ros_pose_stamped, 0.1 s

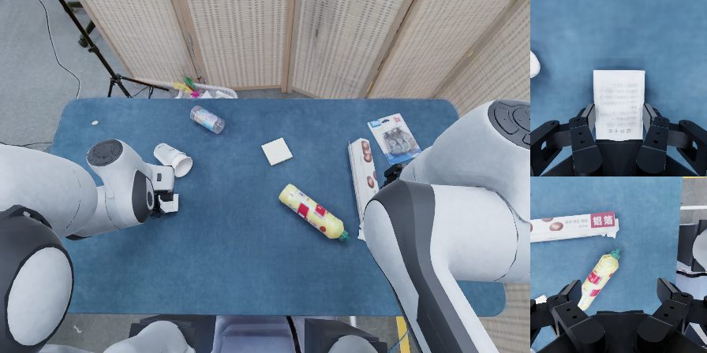R 322 -244 302, -2 0 -100, -100 -3 2, 85. L 391 320 26, -2 0 -100, -99 -15 2, 52. Camera 169 -13 856, 37 3 -93, 7 -100 0
right_pose: {position: {x: 0.3221, y: -0.2441, z: 0.3021}, orientation: {x: 0.717, y: -0.697, z: -0.008, w: 0.004}}
right_gripper: {position: 0.0849}
left_pose: {position: {x: 0.3912, y: 0.3195, z: 0.0257}, orientation: {x: 0.760, y: -0.650, z: -0.009, w: 0.005}}
left_gripper: {position: 0.0524}

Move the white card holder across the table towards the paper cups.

left_pose: {position: {x: 0.3945, y: 0.3244, z: 0.0178}, orientation: {x: 0.757, y: -0.654, z: -0.002, w: 0.000}}
left_gripper: {position: 0.0424}
